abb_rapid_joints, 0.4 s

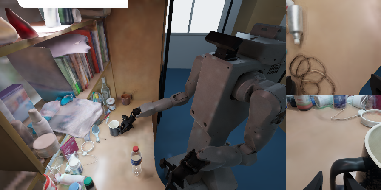R joints 5 -21 -1 83 -16 -4 38, 600 -279 62, 78 56 -26, 56 -82 -8, 25. L joints -14 1 3 -127 -75 46 73, 453 232 168, 57 -2 -82, -55 -76 -36, 89. Torso joints -240. Base. Camera 669 500 943, -25 -79 -56, -95 31 0
T_ROB_R: MoveAbsJ [4.6,-21.3,-1.0,83.3,-15.8,-4.1,38.2], vmax, fine, tool0;
T_ROB_R: g_MoveTo 24.8;
T_ROB_L: MoveAbsJ [-14.5,0.6,2.8,-127.3,-74.5,46.0,73.3], vmax, fine, tool0;
T_ROB_L: g_MoveTo 89.3;
Set_torso [-240.0];
Set_base [0.0,0.0,0.0];

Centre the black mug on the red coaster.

T_ROB_R: MoveAbsJ [3.8,-21.0,-0.7,82.6,-15.6,-4.1,38.1], vmax, fine, tool0;
T_ROB_R: g_MoveTo 26.0;
T_ROB_L: g_MoveTo 89.2;
